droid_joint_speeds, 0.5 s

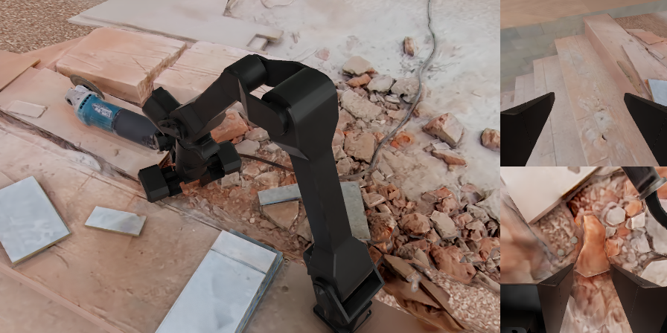R joints 1 114 61 -23 2 16, 380 -298 -42, 25 -2 -97, -25 -97 -4, 41. L joints 1 70 75 -43 -1 0, 357 311 283, 78 2 -62, 2 -100 -1, 86. Camera -123 -7 696, 48 -43 -77, -67 -74 0

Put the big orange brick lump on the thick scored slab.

[-0.13, -0.26, 0.44, -0.68, -0.02, -0.11, 1.00, 0.00, 0.00, 0.00, 0.00, 0.00, 0.00, 0.00]
